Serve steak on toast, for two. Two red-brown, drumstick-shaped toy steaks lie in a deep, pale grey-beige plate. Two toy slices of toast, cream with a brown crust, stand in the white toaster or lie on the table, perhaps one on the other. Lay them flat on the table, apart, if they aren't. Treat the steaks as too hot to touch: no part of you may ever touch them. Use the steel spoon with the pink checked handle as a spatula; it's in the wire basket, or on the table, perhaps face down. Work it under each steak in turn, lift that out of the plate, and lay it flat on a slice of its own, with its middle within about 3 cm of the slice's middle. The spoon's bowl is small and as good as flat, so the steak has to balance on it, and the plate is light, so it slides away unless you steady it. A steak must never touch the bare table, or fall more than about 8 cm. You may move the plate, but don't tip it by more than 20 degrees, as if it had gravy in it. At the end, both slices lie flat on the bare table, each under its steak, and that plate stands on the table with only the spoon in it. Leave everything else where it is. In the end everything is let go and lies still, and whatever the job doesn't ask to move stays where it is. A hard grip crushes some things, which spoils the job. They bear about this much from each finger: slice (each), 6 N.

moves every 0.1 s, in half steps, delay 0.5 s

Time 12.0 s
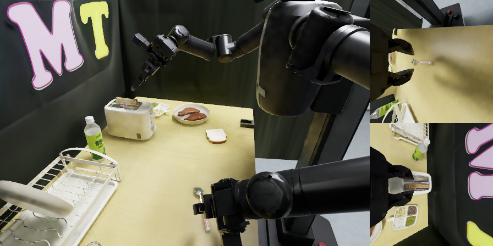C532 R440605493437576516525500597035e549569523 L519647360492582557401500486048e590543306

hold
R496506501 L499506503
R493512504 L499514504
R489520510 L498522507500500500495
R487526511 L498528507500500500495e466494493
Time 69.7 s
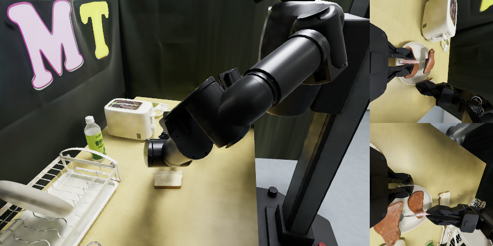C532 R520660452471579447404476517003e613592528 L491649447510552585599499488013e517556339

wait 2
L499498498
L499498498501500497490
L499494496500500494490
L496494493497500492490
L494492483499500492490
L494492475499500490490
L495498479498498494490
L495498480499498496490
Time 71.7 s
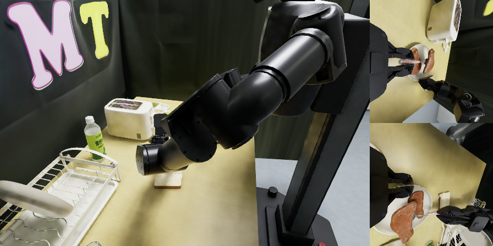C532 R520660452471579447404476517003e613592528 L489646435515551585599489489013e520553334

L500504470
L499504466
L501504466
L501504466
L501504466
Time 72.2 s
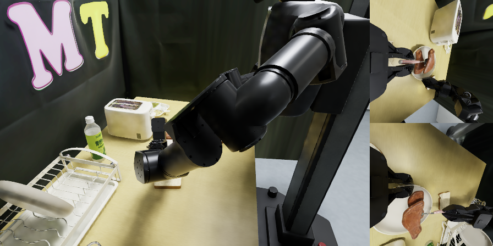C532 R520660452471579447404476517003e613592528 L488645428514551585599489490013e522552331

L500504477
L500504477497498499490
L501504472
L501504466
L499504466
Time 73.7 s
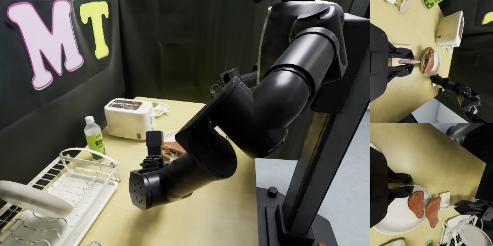C532 R520660452471579447404476517003e613592528 L486645408513551585599488492013e528550325

L502504476
L501502472
L499504466497498499490
L499504466
L502502468
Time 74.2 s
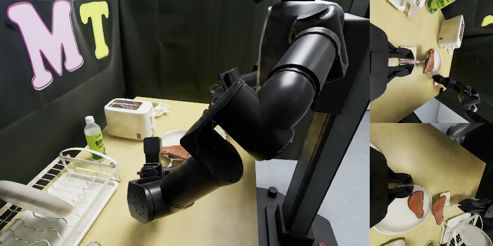C532 R520660452471579447404476517003e613592528 L485646401512551585599489492013e529550323

L500504470
L499504473497498499490
L500504475496498499490
L502504476
L502502480496500499490
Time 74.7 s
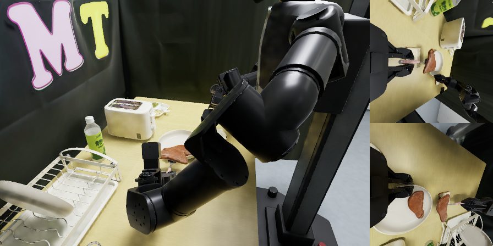C532 R520660452471579447404476517003e613592528 L485646394512552585599489493013e531550322

L502502480
L500502481
L501504483497500499490
L502504489
L502502489
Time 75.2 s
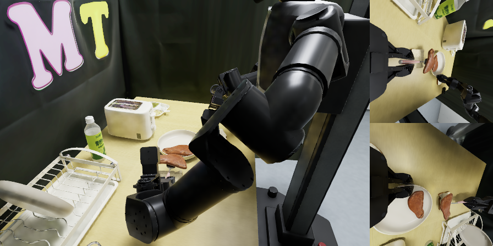C532 R520660452471579447404476517003e613592528 L484646390511554583599488494013e532549321

L502502489496500499490
L502504487
L501502489496500499490
L501502489
L500502487
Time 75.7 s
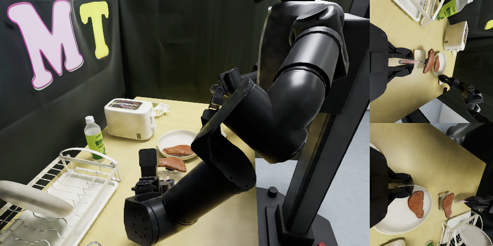C532 R520660452471579447404476517003e613592528 L484646386511556582599488494013e532549320

L502502487496500499490
L502504489
L501502491496500499490
L501504489494500500490
L501502489494500500490
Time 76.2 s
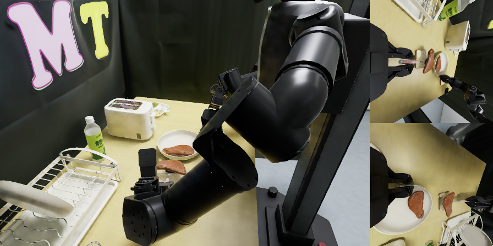C532 R520660452471579447404476517003e613592528 L484646384511558581599489495013e533548320

L501502491496500499490
L502502493496498499490
L502502495
L503500497
hold
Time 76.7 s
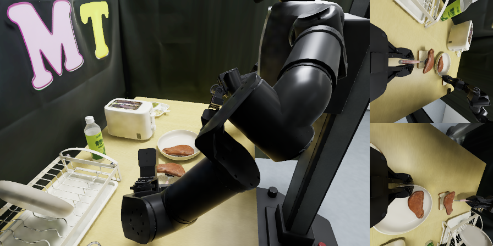C532 R520660452471579447404476517003e613592528 L484647382511561578599489495013e533546319

L503502497
hold
hold
hold
hold
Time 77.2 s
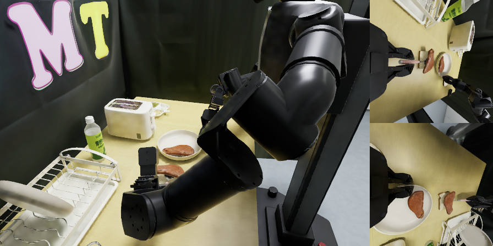C532 R520660452471579447404476517003e613592528 L484647381511563577599488496013e534544317

hold
L499498503497502499490
L499496503494502500490
L494488506488500502490
L492484509484498501490
L491476516482500502490
L487472519478500503490
L486470522479500505490
L488470525479502505490
L491472524478502503490
L492472526480502503490
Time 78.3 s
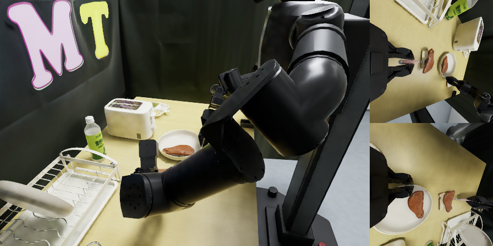C532 R520660452471579447404476517003e613592528 L483646381511575566599487498013e536540316

L494472525480502505490
L496472527480502505490
L498474524480502503490
L498478524482502502490
L498482518486502503490
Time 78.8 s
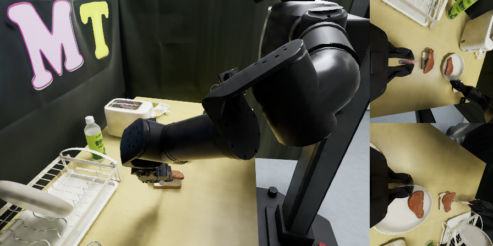C532 R520660452471579447404476517003e613592528 L482641384510586550599488501013e536535315

L497486510491502503490
L497492497492502503490
L497494491
L498498482
L499500473497500499490
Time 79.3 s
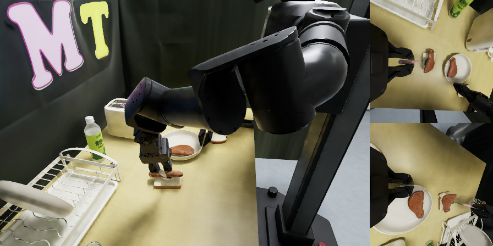C532 R520660452471579447404476517003e613592528 L482636388508594534599490503013e532533317

L499500479
L495498480
L495500474
L496500476
L499498477
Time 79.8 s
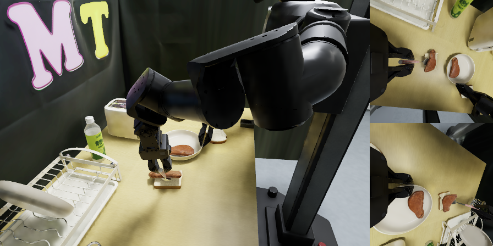C532 R520660453471579447404476517003e613592528 L482635384508595530600491502013e532532317

L498496475498500501490
L497496478
L497488484
L497480484
L497476484
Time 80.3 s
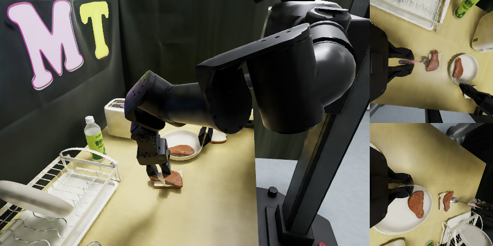C532 R520660453471579447404476517003e613592528 L481634379508595529600491502013e535532315

L496482489
L497480499
L499474504498500501490
L501470508
L499470509497500503490
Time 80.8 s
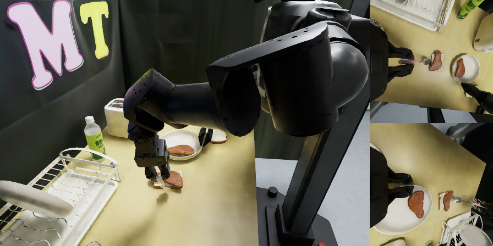C532 R520660453471579447404476517003e613592528 L481631374509595529600490502013e537531313

L499482504
L501486515
L503488520498498501490
L503484528496500501490
L505484532
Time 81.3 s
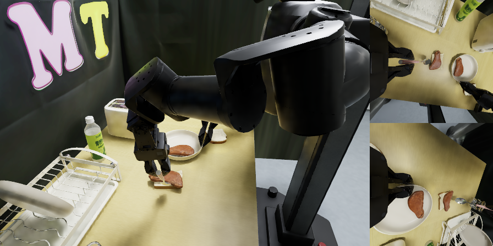C532 R520660453471579447404476517003e613592528 L482625375508596527600491503013e538530313

L505486532496502501490
L503486528
L501490521
L500492519496500501490
L503494527
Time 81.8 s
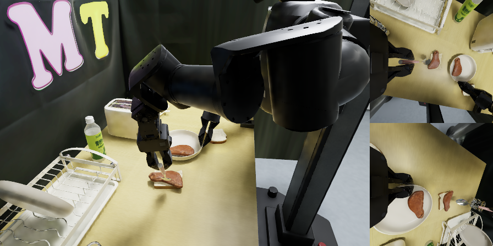C532 R520660453471579447404476517003e613592528 L483622379508597525600491504013e536529314

L503490535496502501490
L504492530
L505492532496502501490
L507494532496500501490
L507494533496500501490
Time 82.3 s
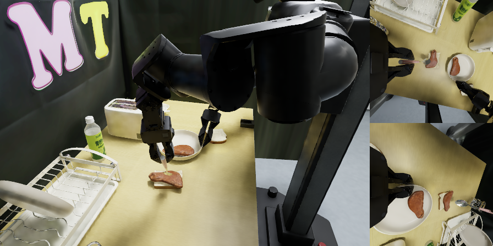C532 R520660453471579447404476517003e613592528 L484620385507597522600491505013e531527318

L505494528
L503496528496502499490
L506498530
L505498534496502501490
L504498530496500501490
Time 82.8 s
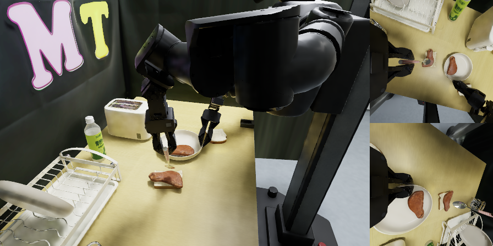C532 R520660453471579447404476517003e613592528 L486618391507598519599492506013e526526322

L505498532496500501490
L505500532496500501490
L505500534496500499490e472486537
L503498528e476482534
L500500525496502501490
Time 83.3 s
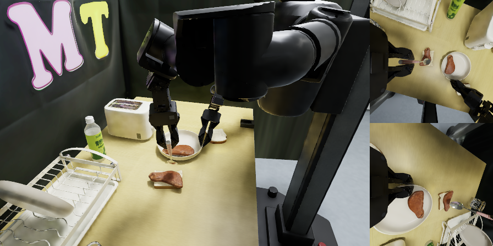C532 R520660453471579447404476517003e613592528 L488618399507599515599492506013e519525329

L505504526496500501490
L507504532496500501490
L505504532496500501490e477484539
L505504534e479478543
L501502527494500502490
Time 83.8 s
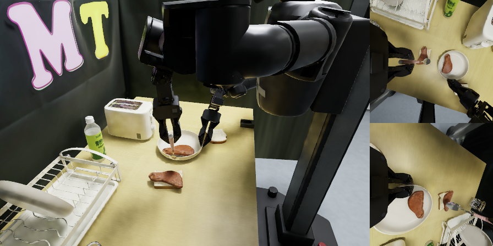C532 R520660453471579447404476517003e613592528 L489618405507599512599492507013e513523336

L505504526
L505504528496502499490
L505504526e486478539
L505504526498500501490e488472538
L499504517
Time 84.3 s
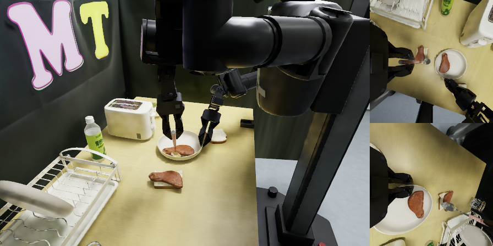C532 R520660453471579447404476517003e613592528 L491619412506599509599493508013e509521345

L501504516496500501490
L502502518
L503504516497500499490e493480530
L503504514e495476529
L499502511496500501490
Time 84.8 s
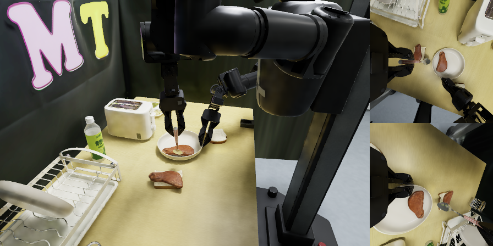C532 R520660453471579447404476517003e613592528 L492619418506600506599493508013e505518353

L501502510
L502502512
L501502510
L503504509498500501490e497486522
L503502508e498484520
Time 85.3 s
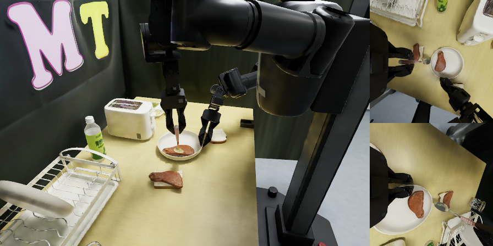C532 R520660453471579447404476517003e613592528 L493620422506600504599493509013e504515359

L498502505
L499502509
L502502512498500501490
L504502511
L504504511
